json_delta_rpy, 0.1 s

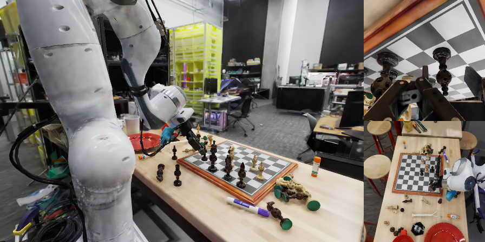R 450 116 67, 47 -38 -80, 63 78 0, 48. Camera -103 -384 399, 64 73 -26, 75 -66 0

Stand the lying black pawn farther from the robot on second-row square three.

{"arm": {"position": {"x": 7.0, "y": 7.8, "z": 10.9}, "rotation": {"roll": -0.3, "pitch": 2.9, "yaw": 2.6}}}
